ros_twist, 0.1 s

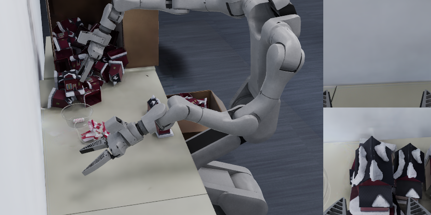R 475 -405 132, 51 17 -84, 8 -99 -15, 79. L 503 241 137, 88 3 -47, 1 -100 -3, 119. Base. Camera 492 1695 1333, -16 -82 -56, -98 19 0

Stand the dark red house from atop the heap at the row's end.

right_twist: {linear: {x: 0.036, y: 0.013, z: -0.036}, angular: {x: 0.00, y: 0.00, z: 0.00}}
right_gripper: {position: 0.078}
left_twist: {linear: {x: 0.000, y: 0.000, z: 0.000}, angular: {x: 0.00, y: 0.00, z: 0.00}}
left_gripper: {position: 0.119}
cmd_vel: {linear: {x: 0.000, y: 0.000}, angular: {z: 0.00}}
